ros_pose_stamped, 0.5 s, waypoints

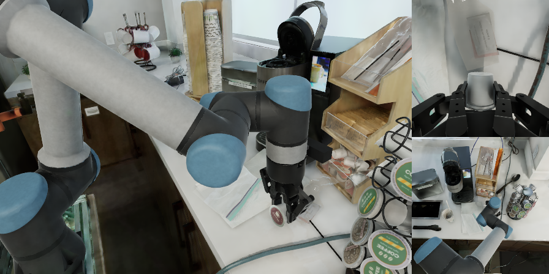R 518 -219 48, 5 1 -100, 8 -100 0, 33. Camera 208 -551 488, 34 81 -48, 90 -42 -8
pose: {position: {x: 0.5182, y: -0.2194, z: 0.0475}, orientation: {x: -0.999, y: -0.042, z: -0.023, w: 0.002}}
gripper: {position: 0.0328}

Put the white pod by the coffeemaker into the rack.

pose: {position: {x: 0.5149, y: -0.2224, z: 0.0335}, orientation: {x: -1.000, y: 0.001, z: -0.023, w: 0.001}}
gripper: {position: 0.0580}
